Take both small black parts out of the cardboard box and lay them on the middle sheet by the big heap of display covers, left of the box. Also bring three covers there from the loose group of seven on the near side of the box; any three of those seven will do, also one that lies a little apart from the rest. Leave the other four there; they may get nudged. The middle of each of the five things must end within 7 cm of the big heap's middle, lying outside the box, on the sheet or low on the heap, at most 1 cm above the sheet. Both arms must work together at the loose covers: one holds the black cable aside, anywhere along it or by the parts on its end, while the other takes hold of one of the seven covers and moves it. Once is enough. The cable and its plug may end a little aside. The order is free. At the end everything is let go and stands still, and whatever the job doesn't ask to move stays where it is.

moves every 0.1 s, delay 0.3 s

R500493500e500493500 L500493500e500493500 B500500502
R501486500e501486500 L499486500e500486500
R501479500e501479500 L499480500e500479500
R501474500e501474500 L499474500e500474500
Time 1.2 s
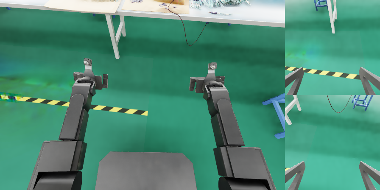C560 R578632349511553584599488495099e581608231 L442631353492554584599513502099e435607235

R501469500e500469500 L499470499e500470499
R501466500e500466500 L500466500e500466500
R500462500e500462500 L499462500e500462500
R500459501e500458500 L500458501e500458499
R502458501e500454500 L499458501e501454499
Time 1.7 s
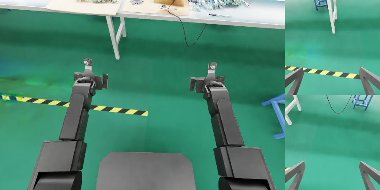C561 R579631348510554584599488496099e583607230 L443630351491555583599513502099e438606233

R502458501e500450500 L499458501e502450499
R502458502e499446500 L499457501e503447499
R501458502e497443500 L499457502e504443499
R501457502e496439499 L500456502e505439499
R501456502e495435499 L500456502e506436499
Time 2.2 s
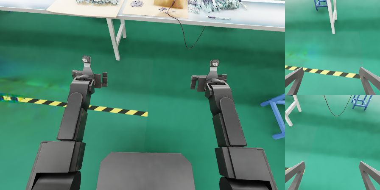C561 R575625348511554583599488495099e579605231 L439624351491556583599513502099e432605235

R502463503e495438499 L500462503e507439498
R502470503e494442499 L499470503e508442498
R501470502e493438498 L499469502e509439498
R501472501e493441498 L499473501e509442497
R501467502e493437498 L499469501e509438497
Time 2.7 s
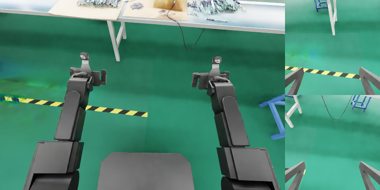C560 R577623352511553584599488495099e582607235 L442622356491554583599513502099e433607239

R502471501e493440498 L499472501e509441497
R502467502e493436498 L499468501e509437497
R502471501e493439498 L499471501e509440497
R502473502e493442498 L499474502e509443497
R502470502e493438498 L499470502e509439497
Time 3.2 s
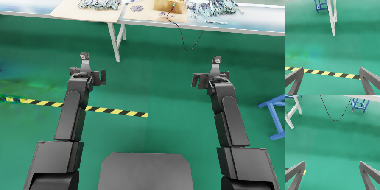C560 R577621349511554584599488495099e582605232 L441620353492555583599513501099e433605236

R502473501e493441498 L499473501e509442497
R502468501e493437498 L499469501e509438497
R502471501e493440498 L499472501e509441497
R501467502e493436498 L499468501e509437497
R502471501e493439498 L499471501e509440497
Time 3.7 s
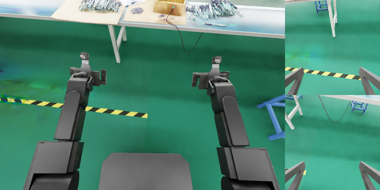C560 R581623349511554584599488495099e586607231 L445622352492555583599513501099e437606236

R502474502e493442498 L499473502e509443498
R502470502e493438498 L499470501e509439497
R502472501e493441498 L499473501e509442497
R502468501e493437498 L499469501e509438497
R502471501e493440498 L499472501e509441498
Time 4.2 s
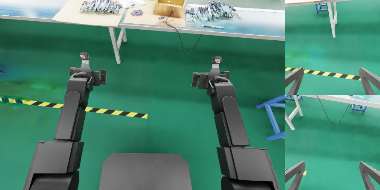C560 R576620348511553584599488495099e581604230 L440619351492555583599513501099e432604235

R502468502e493436498 L499468501e509437497
R502471501e493439498 L499471501e509440497
R502474502e492442498 L499474502e509443497
R502470501e492438498 L499470502e509439497
R502473501e492441498 L499473501e509442497
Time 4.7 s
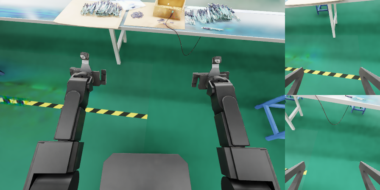C561 R574622347511554584599488495099e578605230 L438621351492555583599513501099e429605235

R501468501e492437498 L499469501e509438498
R501472501e492440498 L499472501e509441497
R502467502e492436498 L499468501e509437497
R502471501e492439498 L499471501e509440497
R502474502e492442498 L499474502e509443497
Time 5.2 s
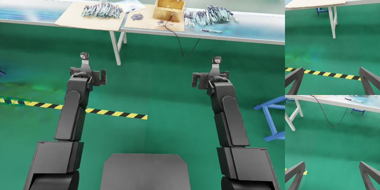C561 R573617345511554584599488495099e577601228 L437616349492555583599513501099e428601232

R502470502e492438498 L499470502e509439497
R502473501e492441498 L499474501e509442497
R501474501e492443498 L499475501e509444498
R501477501e492446498 L499478501e509447497
R501481500e492449498 L499482500e509450497
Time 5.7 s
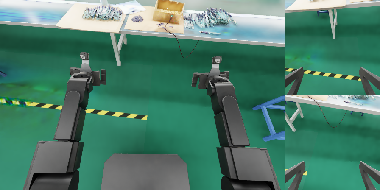C561 R576621349511553584599488494099e580605231 L441620353492555583599513501099e431604237

R501484500e493452498 L498485500e508452497
R501484499e493455498 L499485499e507455498
R501485499e493458498 L499485499e507458498
R501484499e493461498 L500484500e507461498
R499485500e493464499 L500484500e507464498
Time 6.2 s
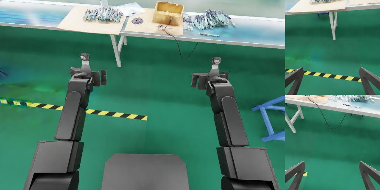C560 R578621350510552585599488496099e583604232 L441621353491554584599513502099e434603236

R498484500e494467499 L500484499e506467498
R498484499e495469499 L499483500e504469499
R500483499e497472499 L500483500e503472499
R500484499e497475499 L500484500e502475499
R500485499e498478499 L500484500e502477499
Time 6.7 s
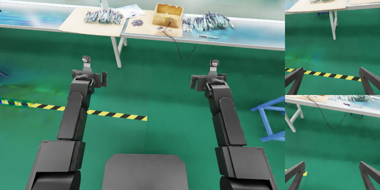C560 R576628349511553584599488495099e579607231 L440627354492554584599513501099e432606236

R500485499e499480499 L500484500e501480500
R500486499e500483499 L500485500e501483500
R500489499e500486499 L500487500e501486500
R500492499e500489499 L500491500e501489500
R500495499 L500493500
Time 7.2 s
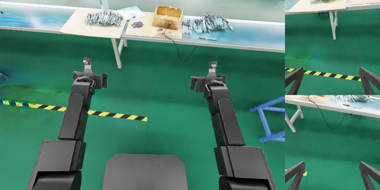C560 R576628347511553584599488494099e578605229 L439627352492554583599513501099e432605235

R500496500 L500495501
R500498500 L501496501
R500498500 L500497501
L501496501
L500497501
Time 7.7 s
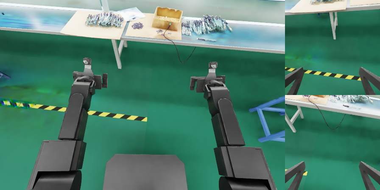C559 R579627349512553584599488494099e580603231 L442626355492555583599513500099e434603237

L500497501
L500498501
L500498500
hold
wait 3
B505499500
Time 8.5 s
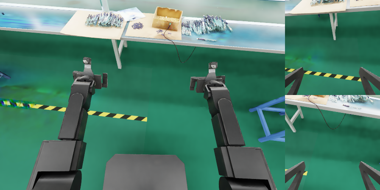C559 R579627349512553584599488494099e580603231 L442625355493554584599513500099e434603238

B510497500
B514496500
B518495500
B520494500
B520494500
B520494500
B520494500
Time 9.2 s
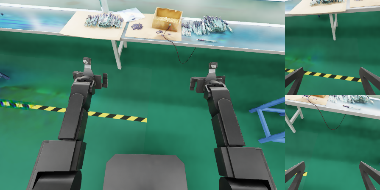C560 R580625353511553584599488495099e583602235 L444623357492554584599513501099e437601240

B520494500
B520494500
B520494500
B520494500
B520494500
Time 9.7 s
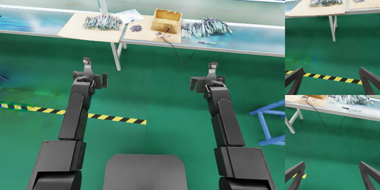C561 R573630352511553584599488495099e576607234 L437629356491554584599513502099e430607239

B520494500
B520494501
B520494500
B520494500
B520494500
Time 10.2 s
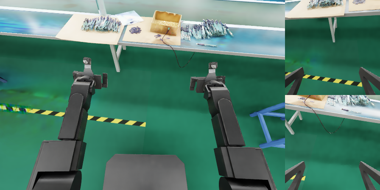C561 R579627345511553584599488495099e582603227 L443625349491554584599513502099e436603232

B520494500
B520494500
B520494500
B519494500
B519494500
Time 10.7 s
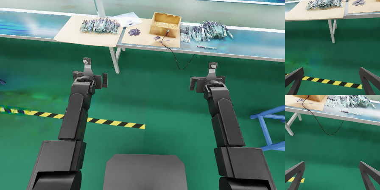C561 R574630351510553584599488496099e579606233 L438628353490554583599513503099e433606236

B519494500
B520494500
B520494500
B520494500
B520494500
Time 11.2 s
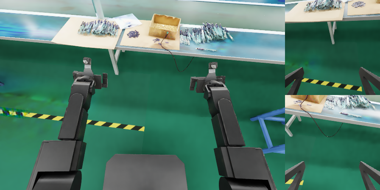C561 R576629347511553584599488495099e578605229 L439627352492554584599513501099e432605234

B520494500
B520494500
B520494500
B520494500
B520494500
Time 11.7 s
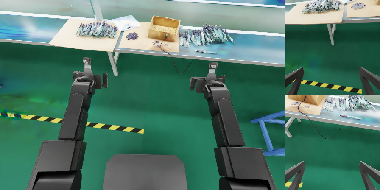C560 R576632349511553584599488495099e578609231 L440631354492554584599513501099e432608237

B520494500
B520494500
B520494500
B520494500
B520494500
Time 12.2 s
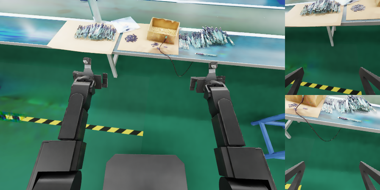C561 R577630348511553584599488495099e579607231 L440628353492554584599513501099e433606236

B520494500
B520494500
B520494500
B520494500
B520494500
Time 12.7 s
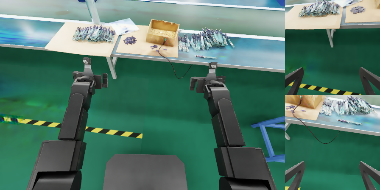C561 R577631346511553584599488495099e580607229 L440629351491554584599513502099e434607233

B520494500
B520494500
B520494500
B519494500
B519494500
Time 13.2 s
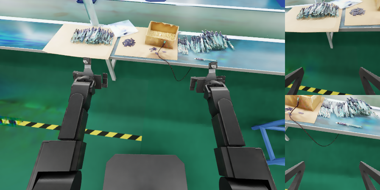C561 R576631346511553584599488495099e579607228 L439629350491554584599513502099e433607232

B519494500
B520494500
B520494500
B520494500
B520494500
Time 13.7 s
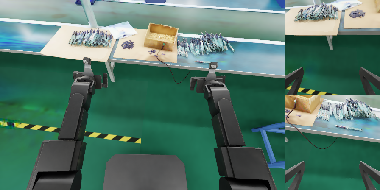C561 R575631345511553584599488494099e577608227 L438629350492554584599513501099e431607233

B520494500
B520494500
B520494500
B520494500
B520494500
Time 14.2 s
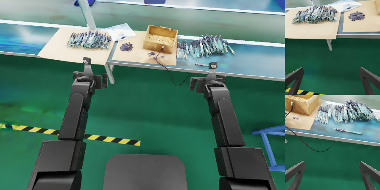C561 R579629351511553584599488495099e582605233 L442627355491554584599513502099e436605237

B520494500
B520494500
B520494500
B520494500
B520494500
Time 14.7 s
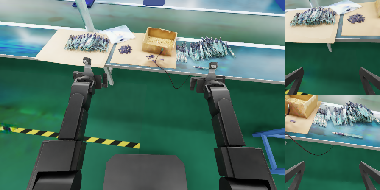C561 R571632350511553584599488495099e574609232 L434630354491554584599513502099e428608236

B520494500
B520494500
B520494500
B520494500
B520494500
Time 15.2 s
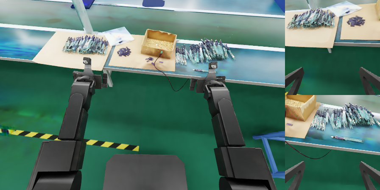C560 R578629351511553584599488495099e581606233 L442627355492554584599513501099e435605238

B520494500
B519494500
B519494500
B519494500
B520494500
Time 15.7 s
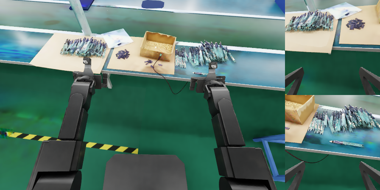C561 R577629348511553584599488495099e579605230 L440627353492554584599513501099e433605235

B520494500
B520494500
B520493500
B520493500
B520494500
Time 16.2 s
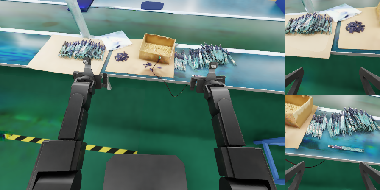C561 R575630348510553584599488496099e579607230 L439629352491554584599513502099e433607234

B520494500
B520494500
B520494500
B520494500
B520494500
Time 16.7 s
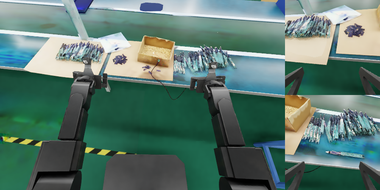C561 R578630350511553584599488495099e580607232 L441629354492554584599513501099e434606237

B520494500
B520494500
B520494500
B520494500
B520494500
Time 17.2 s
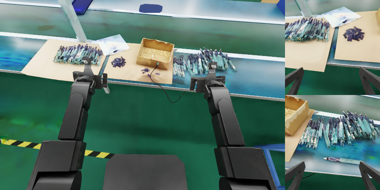C560 R581630349512553584599488494099e582606231 L444628355492554584599513500099e436606238

B520494500
B520494500
B520494500
B520494500
B520494500
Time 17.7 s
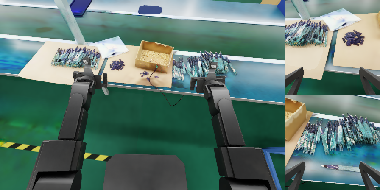C560 R573630351511553584599488495099e576607233 L436629355491554584599513502099e430606238

B520494500
B520494500
B519494500
B519494500
B519494500
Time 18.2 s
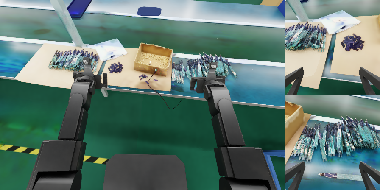C561 R574631351510553584599488496099e578608233 L438630354491554583599513502099e432608237

B520494500
B520494500
B520494500
B520494500
B520494500
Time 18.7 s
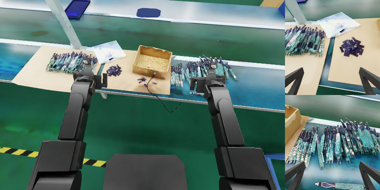C560 R580629350512553584599488493099e581606232 L443627357493554584599513500099e435605239

B520494500
B520494500
B520494500
B520494500
B520494500
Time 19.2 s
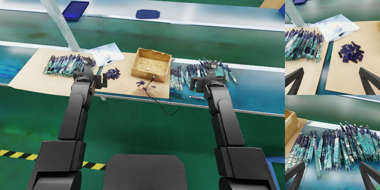C560 R579629352511553584599488495099e582606235 L443628357492554584599513501099e436606239

B520494500
B520494500
B520494500
B520494500
B520494500
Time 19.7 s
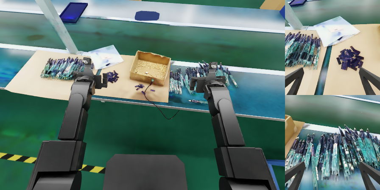C560 R576631350510553584599488496099e579608233 L439630354491554584599513502099e433608237

B520494500
B520494500
B520494500
B520494500
B520494500
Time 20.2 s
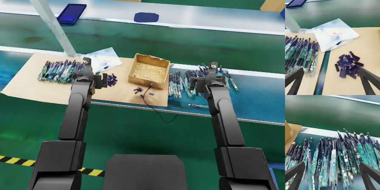C561 R579629348511553584599488495099e581606230 L442628353492554584599513501099e435606235

B520494500
B519494500
B519494500
B519494500
B520494500
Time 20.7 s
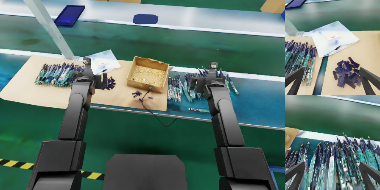C561 R583633350511553584599488495099e585609232 L446631355492554584599513501099e439609238

B520494500
B520494500
B520494500
B520494500
B520494500
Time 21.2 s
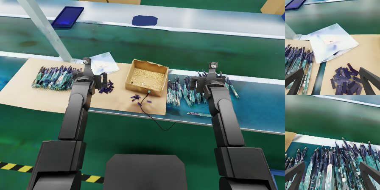C561 R577629348510553584599488495099e580606230 L440628351491554584599513502099e434606234

B520494500
B520494500
B520494500
B520494500
B520494500
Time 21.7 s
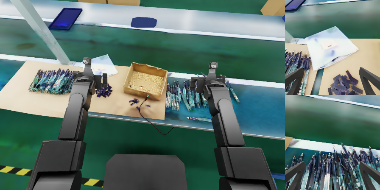C560 R576629348512553584599488494099e577606230 L439628353492554584599513501099e431605236

B520494500
B520494500
B520494500
B520494500
B520494500
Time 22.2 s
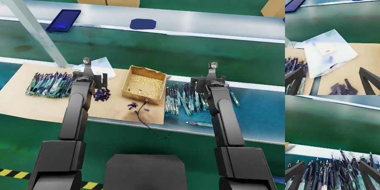C561 R577629352511553584599488495099e581605234 L441627356491554584599513502099e435605238

B520494500
B520493500
B520493500
B520494501
B520494500
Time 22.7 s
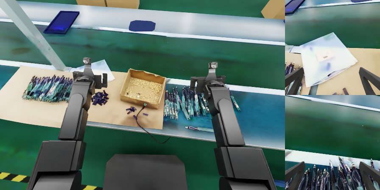C560 R578630347511553584599488495099e580606230 L441628352492554584599513501099e434606235

B520494500
B519494500
B519494500
B519494500
B515495500
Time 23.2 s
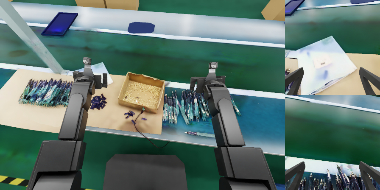C560 R575628350511553584599488495099e578605232 L439627354491554584599513502099e432605236

B510497500
B506498500
hold
hold
hold
